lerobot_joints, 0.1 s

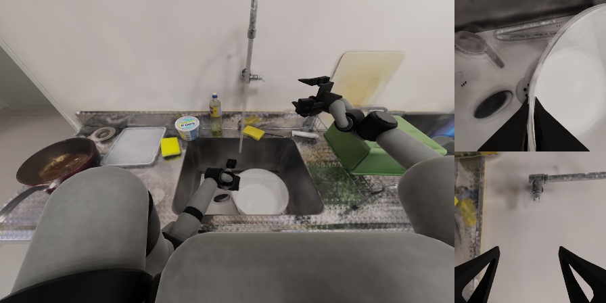R joints -5 62 2 -125 -23 -10 -14, 604 -200 287, 84 53 -9, 10 0 99, 77. L joints 5 8 -22 -95 20 58 4, 493 21 -145, 39 -34 -86, -30 -93 23, 5. Torso joints 709. Base. Camera 67 57 533, 70 0 -72, 0 -100 0
{"right_j1.pos": -5.2, "right_j2.pos": 62.2, "right_j3.pos": 1.9, "right_j4.pos": -124.6, "right_j5.pos": -23.2, "right_j6.pos": -10.3, "right_j7.pos": -14.2, "right_grip.pos": 85, "left_j1.pos": 5.0, "left_j2.pos": 8.0, "left_j3.pos": -21.5, "left_j4.pos": -95.3, "left_j5.pos": 20.2, "left_j6.pos": 57.7, "left_j7.pos": 4.4, "left_grip.pos": 5, "t1.pos": 708.6, "forward.pos": 0.0, "left.pos": 0.0, "turn_left.pos": 0.0}

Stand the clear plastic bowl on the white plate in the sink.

{"right_j1.pos": -5.2, "right_j2.pos": 62.2, "right_j3.pos": 1.9, "right_j4.pos": -124.6, "right_j5.pos": -23.2, "right_j6.pos": -10.3, "right_j7.pos": -14.2, "right_grip.pos": 85, "left_j1.pos": 4.8, "left_j2.pos": 8.0, "left_j3.pos": -21.6, "left_j4.pos": -95.0, "left_j5.pos": 20.1, "left_j6.pos": 57.3, "left_j7.pos": 4.2, "left_grip.pos": 0, "t1.pos": 708.6, "forward.pos": 0.0, "left.pos": 0.0, "turn_left.pos": 0.0}
